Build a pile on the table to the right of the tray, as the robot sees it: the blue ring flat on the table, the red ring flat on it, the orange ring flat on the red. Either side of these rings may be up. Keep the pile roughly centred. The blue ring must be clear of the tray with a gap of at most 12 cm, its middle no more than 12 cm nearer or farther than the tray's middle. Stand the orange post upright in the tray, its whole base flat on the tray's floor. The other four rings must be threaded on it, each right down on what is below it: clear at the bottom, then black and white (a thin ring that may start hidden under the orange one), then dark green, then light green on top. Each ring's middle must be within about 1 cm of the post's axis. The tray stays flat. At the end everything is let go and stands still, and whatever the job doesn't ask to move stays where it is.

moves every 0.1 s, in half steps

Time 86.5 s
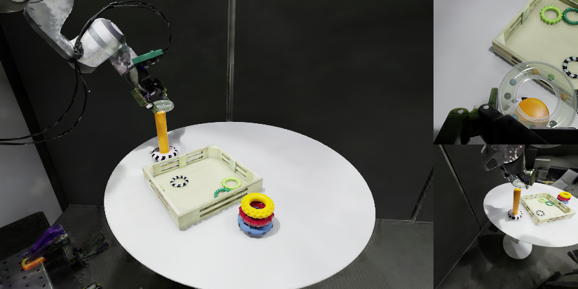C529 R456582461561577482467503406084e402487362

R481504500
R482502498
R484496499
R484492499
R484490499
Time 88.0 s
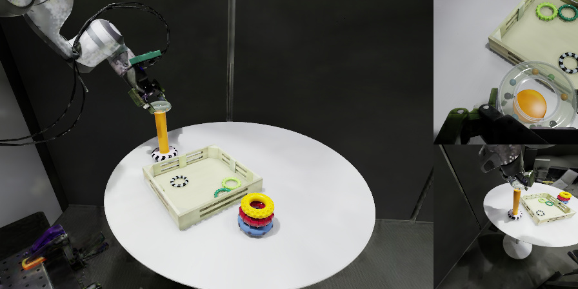C529 R454583461560577479465501406084e402488363

hold
hold
hold
hold
R497510501
R494518506
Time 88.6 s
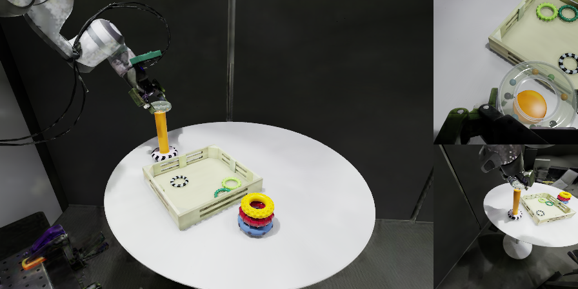C529 R454583461560577479466501406084e402488364

R494534506
R494544506
R496552507
R497556509
R498572512507500498490
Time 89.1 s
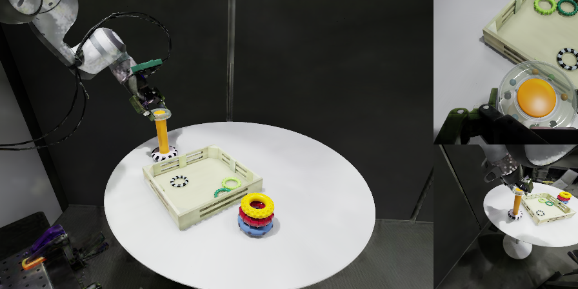C529 R453591460558578476466497406084e403491366

R502586513508500496490
R504570514508498496490
R508576513508498494490
R510580514508498494490
R511580512509498492490
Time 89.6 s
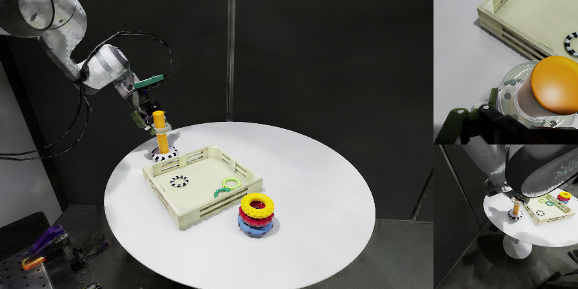C529 R452605459557579476465497406084e404497369

R509584511507498492490
R508578513507498492490
R507568515507498492490
R507550517509496492490
R508540520509496492490
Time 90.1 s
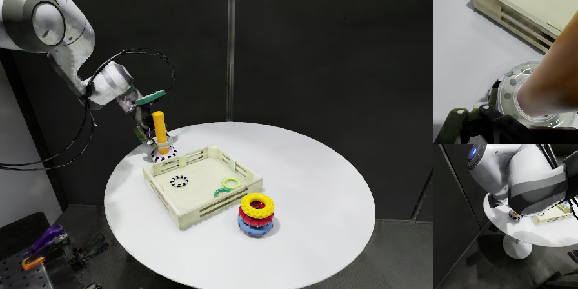C529 R453618458557579476465496406084e405503372

R507532517509496492490
R507528517507498492490
R507526517507498492490
R507524517509498492490
R507520517509496492490
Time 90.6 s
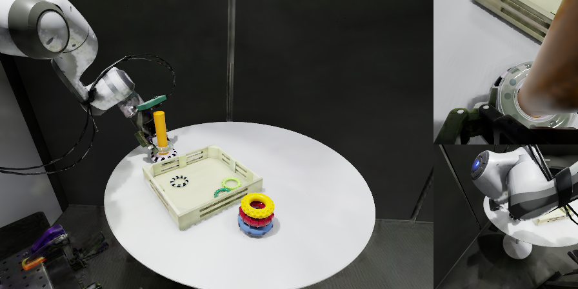C529 R453623458557579476465497407084e406506374

R507518517509496492490
R507518517507496492490
R505518516507496492490
R505514516507496492490
R505510516509496492490
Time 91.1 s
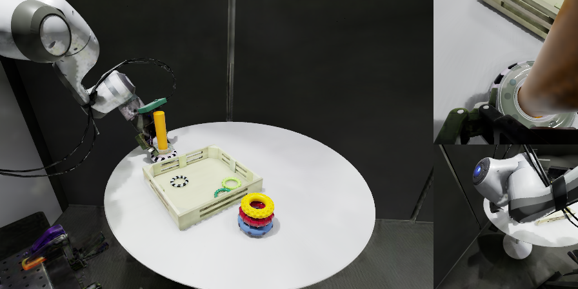C529 R453626458557579476465496406084e406508374

R507506517509496492490
R507504515509496492490
R506504515507498492490
R506504515507498492490
R502504511506498494490
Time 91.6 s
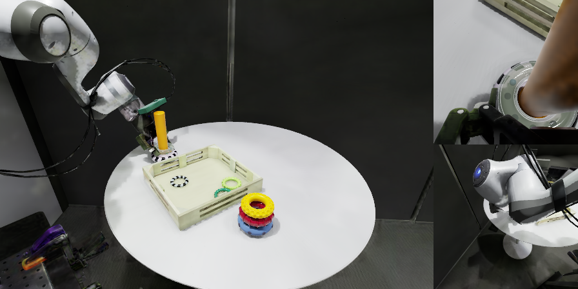C529 R453626460559578478465499406084e405508375

R502504507506498496490
R501502503
hold
R499500496
R499500496
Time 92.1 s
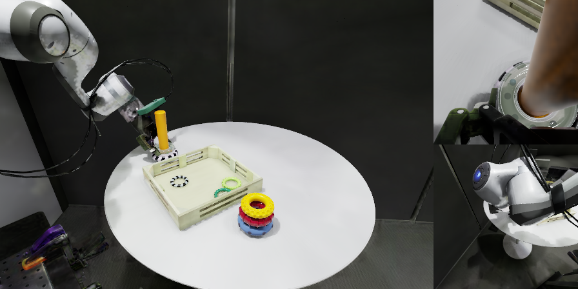C529 R454626461560577480466502406084e405509375

R499500496
R499500496
R499500496
R499500496
R499500496
R499500496
R499500496
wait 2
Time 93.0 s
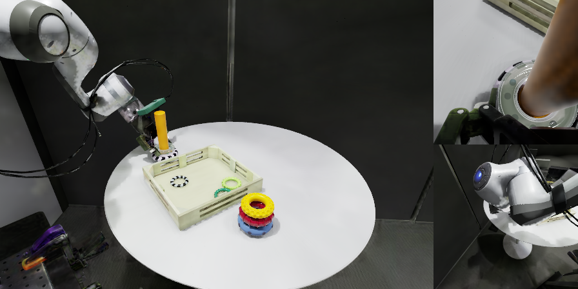C529 R454626461560577480466502406084e405508375

hold
hold
R499498497497500501514
R499498497497500501505
R499498497497500501505
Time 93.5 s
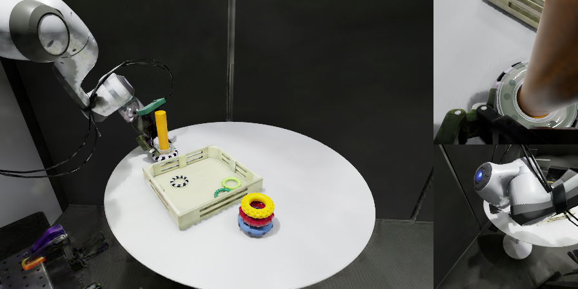C529 R454627460560577480466502406087e405508375

hold
R499496502
R499496504
R499496504
R499496504
R499496502
R499496502
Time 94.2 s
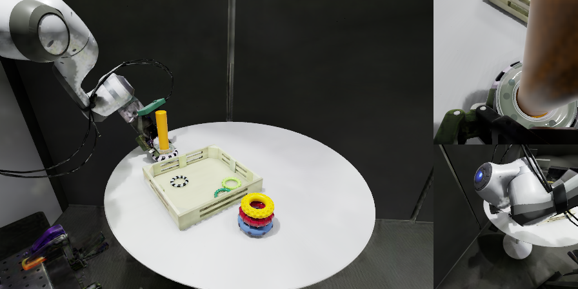C529 R453627460560578480466502406088e405508375

R487484500
R475474500
R446450498
R422428494
R398408488
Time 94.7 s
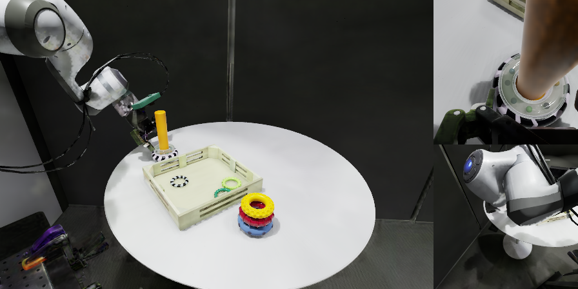C529 R447620462559578481467502406088e403504373

R384394481
R388386464
R398382446499504497500
R444402422501506498500
R486424404503508499500
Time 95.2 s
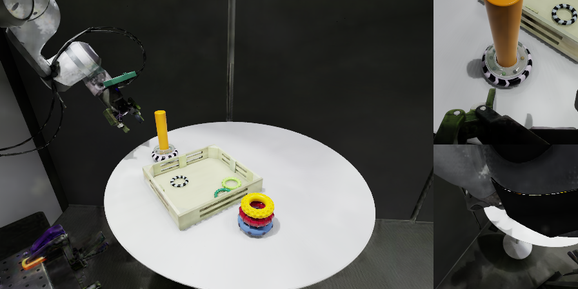C529 R428599459559578481468501405088e395491367

R514450403503510499500
R538472401502510501488
R548486404503508503488
R553494408505508504490
R537498430507506504500
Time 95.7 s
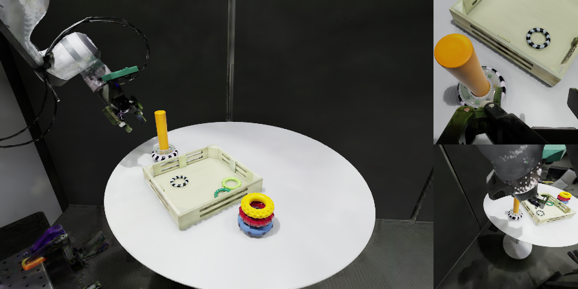C529 R436593444559578477464499407076e397480356

R540502433507504504500
R544504433507504504500
R552506427507504504500
R546506440507504504500
R550514441507504504500
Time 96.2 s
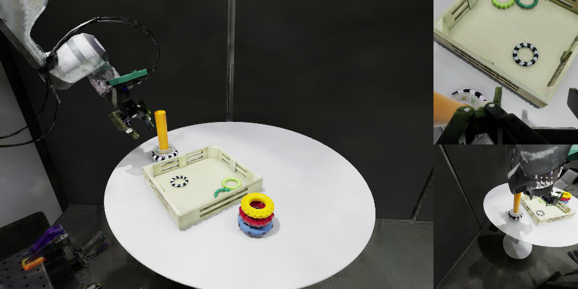C529 R445593432556579476461500408076e399474349

R553522444507504504500
R562532441507504504500
R552526454507502504500
R553538463507504504500
R551550473507504504500
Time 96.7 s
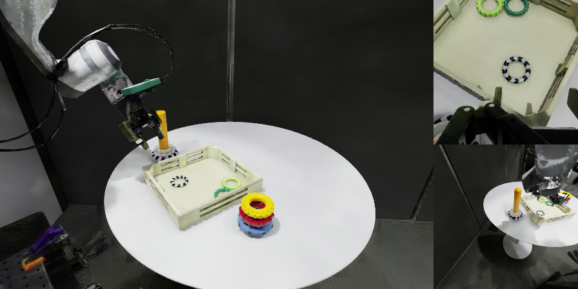C529 R455599423552581474456500410076e402473346

R556564477507506504500
R545558486506504502500
R545568492506506502500
R540570499506506502500
R540570505508506503500
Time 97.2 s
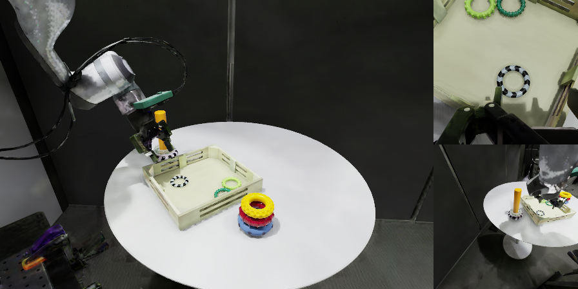C529 R462608418549583473453499412076e407475348

R537558510508506501500
R535552514506506500500
R533546515507506498500
R528542518507506498500
R526540517507504498500
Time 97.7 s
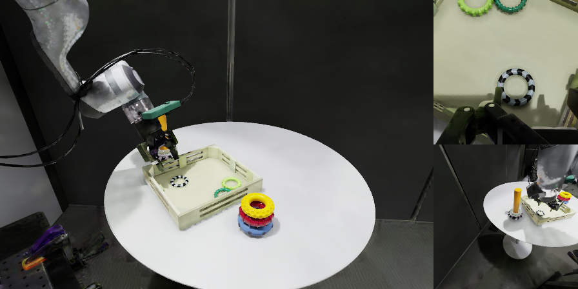C529 R466614417546584472451498413076e410479351

R526536515507504498500
R525532515507504498500
R525530515507504498500
R523530514507504498500
R523530514506504496500
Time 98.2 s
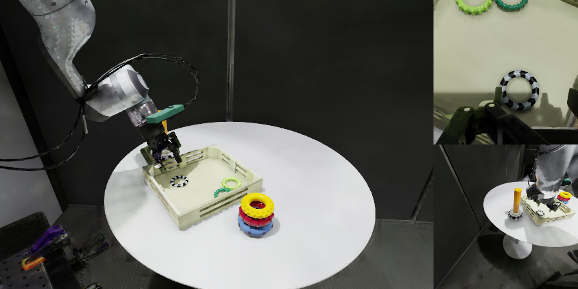C529 R468617417545585472450498414076e412481352

R520528515506502496500
R518524517506502496500
R516520516506502496500
R514516515506502496500
R514516515506502496500
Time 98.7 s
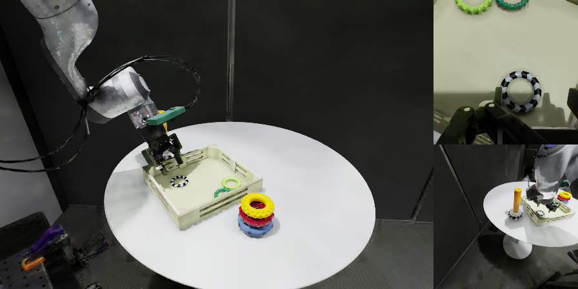C529 R469619417545585472449499414076e413482353

R514514513506502496500
R511514512
R508510509
R502506507
R499500504
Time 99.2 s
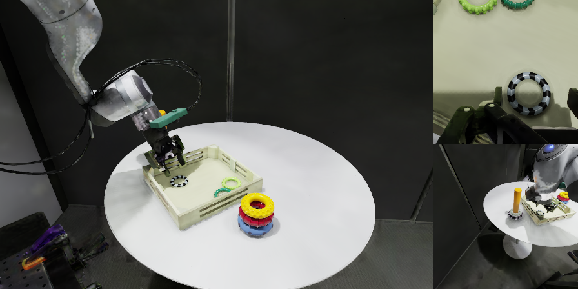C529 R471621418546585473448501414076e413483354

hold
R498496499
R501496498
R501496496
R501496496
R499498496
